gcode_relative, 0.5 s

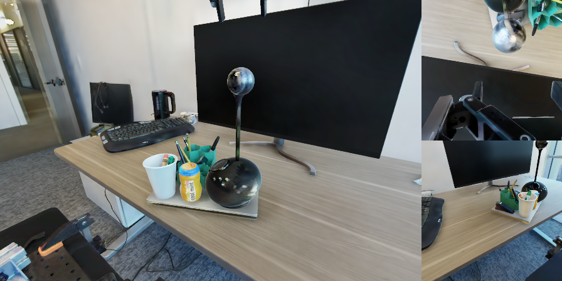R 660 -75 455, 42 11 -90, -26 97 0, 83. Camera 258 -328 383, 70 61 -37, 64 -77 -3

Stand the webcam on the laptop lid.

M2
